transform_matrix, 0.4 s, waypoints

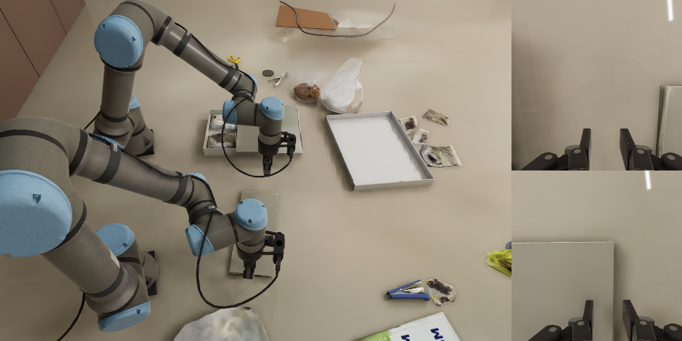R 359 -372 42, 0 0 -100, -31 -95 0, 32. L 502 -8 57, -1 0 -100, -30 -95 0, 32. Camera 280 -787 977, 15 64 -75, 98 -22 0
right matrix: 0.950 -0.312 -0.001 0.359 -0.312 -0.950 -0.003 -0.372 0.000 0.003 -1.000 0.042; gripper: 0.032
left matrix: 0.952 -0.305 -0.006 0.502 -0.305 -0.952 0.004 -0.008 -0.007 -0.002 -1.000 0.057; gripper: 0.032

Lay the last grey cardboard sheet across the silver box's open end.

right matrix: 0.950 -0.313 -0.001 0.358 -0.313 -0.950 -0.003 -0.372 0.000 0.003 -1.000 0.042; gripper: 0.031
left matrix: 0.949 -0.315 -0.006 0.458 -0.315 -0.949 0.005 -0.080 -0.007 -0.002 -1.000 0.043
